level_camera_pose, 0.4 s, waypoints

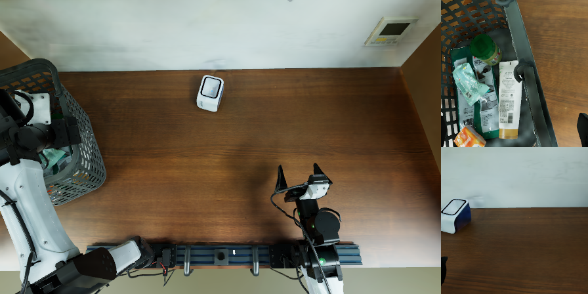R 220 673 196, -10 6 99, 99 6 9, 100. L -444 546 268, -32 78 54, 95 22 23, 101. Camera 860, -2 93 37, 100 2 0
R555668299490506599599506509100 L389636317468578554595522523101

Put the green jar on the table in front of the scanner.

L359628326460583540570500571101
